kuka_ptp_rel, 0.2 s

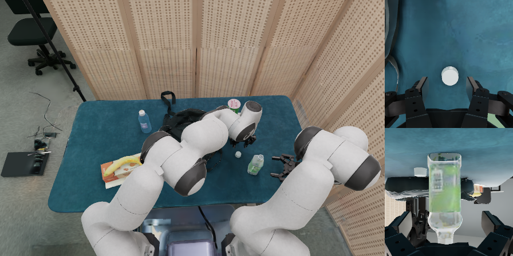R joints -35 34 -18 -124 57 83 -32, 363 -412 98, 26 93 -25, -96 27 1, 85. L joints -50 42 4 -88 -3 129 -91, 487 -263 90, 0 0 -100, 1 -100 0, 48. Camera -106 -11 1138, 56 0 -83, 0 -100 0

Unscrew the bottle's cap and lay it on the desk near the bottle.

END
